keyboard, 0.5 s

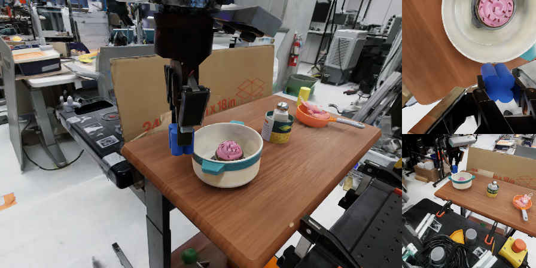R -20 172 319, 0 100 0, 31 0 -95, 36. Camera 264, 3 48 88, 100 -6 0

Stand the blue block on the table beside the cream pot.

> f21 x36
